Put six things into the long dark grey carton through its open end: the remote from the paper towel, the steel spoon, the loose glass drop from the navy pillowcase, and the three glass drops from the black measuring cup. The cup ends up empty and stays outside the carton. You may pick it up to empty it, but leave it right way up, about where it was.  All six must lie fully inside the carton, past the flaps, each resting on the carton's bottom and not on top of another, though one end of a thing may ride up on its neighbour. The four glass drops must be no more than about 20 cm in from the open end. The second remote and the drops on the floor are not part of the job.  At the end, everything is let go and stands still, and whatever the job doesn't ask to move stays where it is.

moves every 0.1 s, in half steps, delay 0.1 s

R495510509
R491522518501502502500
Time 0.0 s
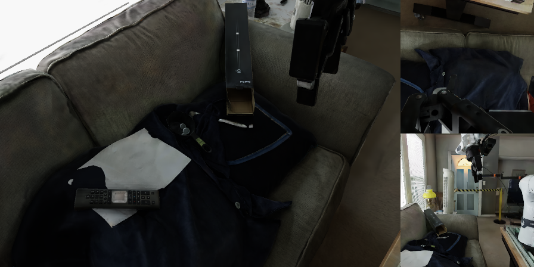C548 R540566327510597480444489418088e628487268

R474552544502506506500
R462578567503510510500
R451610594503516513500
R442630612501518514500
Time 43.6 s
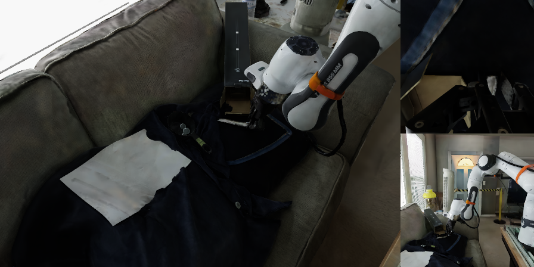C548 R542680422480596520489518402024e598533357

R487504500492496506500
R486504499497496505500
R486502499498496504500
R486502499498496504500
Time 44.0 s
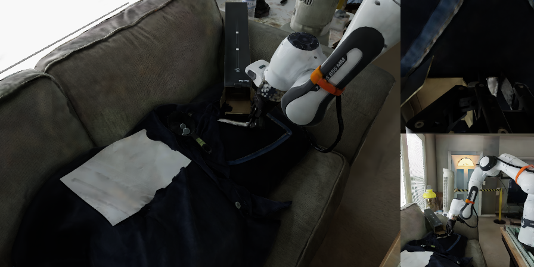C548 R542681423480596518489516402024e603534358

R486502499
R486502499
R489502499
R489502499
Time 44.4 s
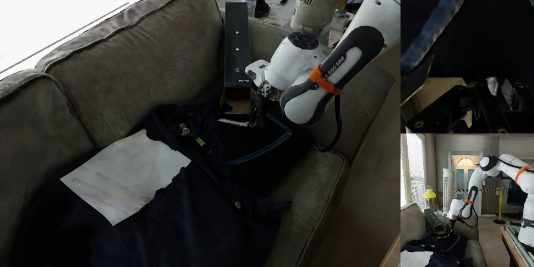C548 R542681423479596517490515402024e604535358

R489502499
R489500499
R489500499500500503476
R489502499500500503476
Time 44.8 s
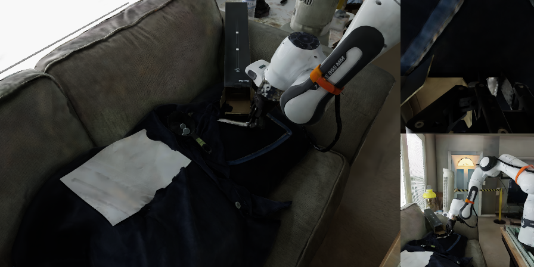C548 R542681423479596517490515402022e604535358

R489500499500500503478
R490500503501500504483
R490500503501500504483
R490500503501500504483
R491500502
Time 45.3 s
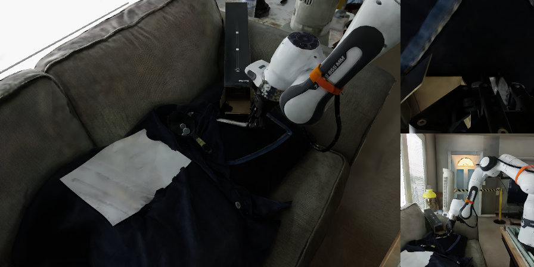C548 R542681422478596516491515402017e604535358

R493500501
R492500499
R492500499
R492500499
R493500501
R496498498
R499496498
R509490495
R519482492
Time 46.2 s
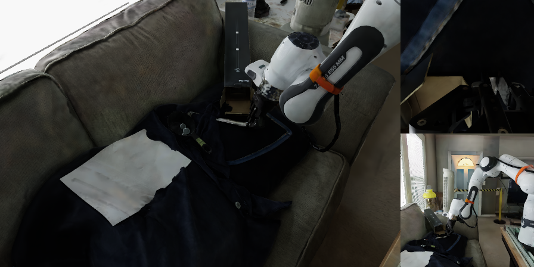C548 R542681423478596516490514402017e605535359

R538474487
R556464483
R569446474
R578428470
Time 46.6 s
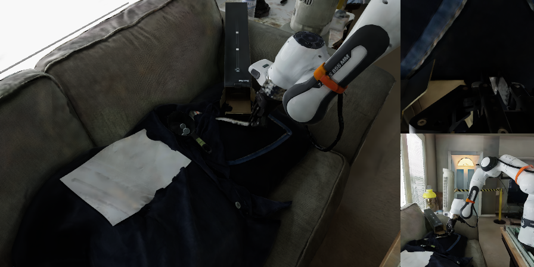C548 R545680423476596516490514401017e609534358

R571408463
R560396459
R544404459
R537420460502498493490
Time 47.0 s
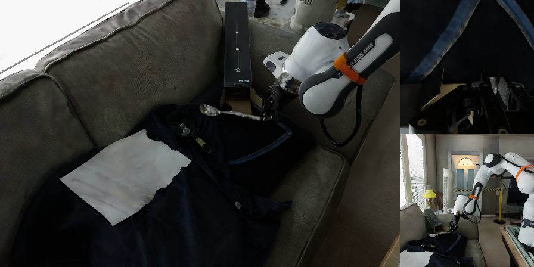C548 R552670421474595517489514402017e616527355

R531444465501498492490
R526464469499500493490
R523474474499500493490
R524480478499500493490
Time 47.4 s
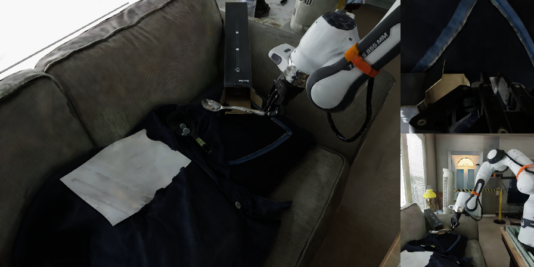C548 R553666419474595517490515402017e617522352

R523480481499500493490
R523480481499502493490
R521480485499502493490
R518482490
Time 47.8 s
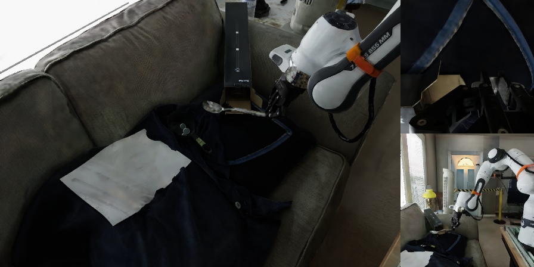C548 R554665417476596516491515401017e617521351

R513488497
R506494501
hold
R500506503
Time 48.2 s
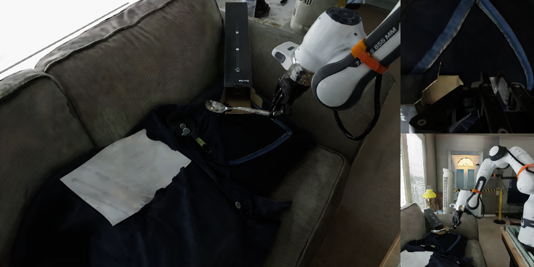C548 R556663416478596517490515402017e617518349

R498508504
R495506504
R495506504
R493506504
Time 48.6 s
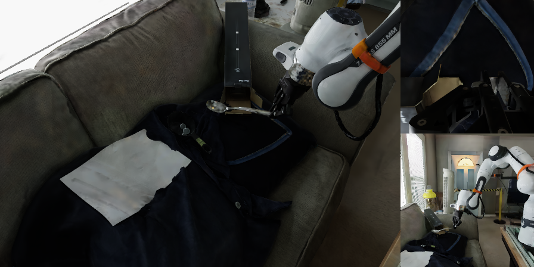C548 R557663416478596517490515402017e617518349

R493506504
R494504505
R494504505
R497504505
R498504507
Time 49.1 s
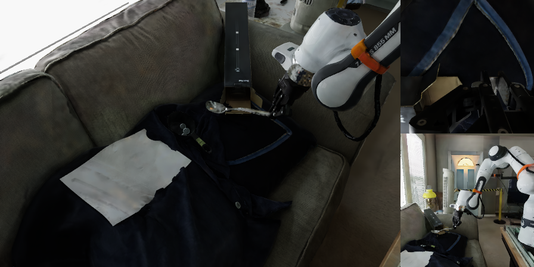C548 R556663416478596516490515402017e617518349

R498502507
R498502504
hold
hold
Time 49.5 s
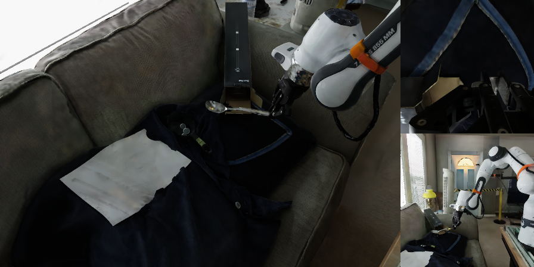C548 R556664417478596516489514402017e616518349

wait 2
R495496494501504502490
R493494488500510500490
R480492470497526500490
R471486452496542498490
R462476431495558497490
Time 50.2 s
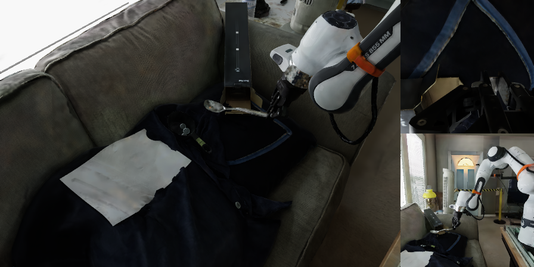C548 R553665415479596517480513403017e610518348

R456466414493568495490
R455456407492574494490
R459452405492578494490
R464454403493580495490
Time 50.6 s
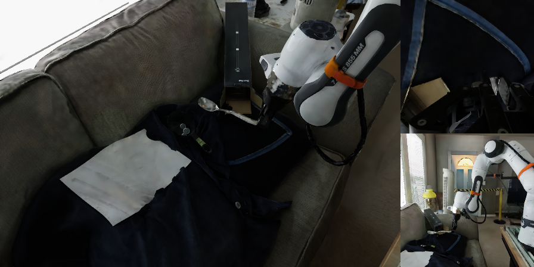C548 R544664405487597519448510415017e592512342

R470458400493580495490
R475464399492580494490
R476468398489580493490
R482470409485580491490
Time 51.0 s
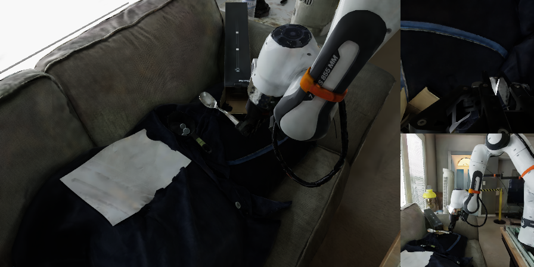C548 R535660392495598520420508441017e578506330

R484470417481578492490
R497472446474576493490
R503474469467572494490
R507478499461566496490
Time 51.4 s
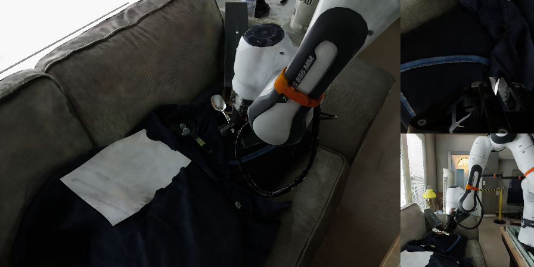C548 R530657383503599510403506475017e575504323

R506482521455560498490
R508494535458548498490
R507510543462538500490
R503532544470522501490
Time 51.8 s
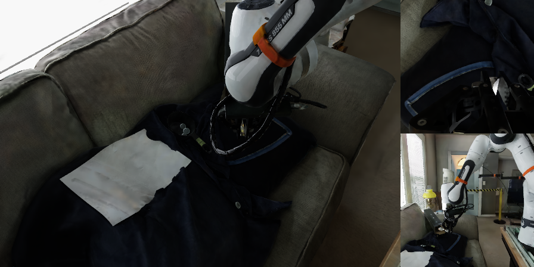C548 R531653389504600492400504502017e578505327

R500546541476510502490
R499548534481502502490
R498542530486500501490e488548546
R499530524488498502490e491538533
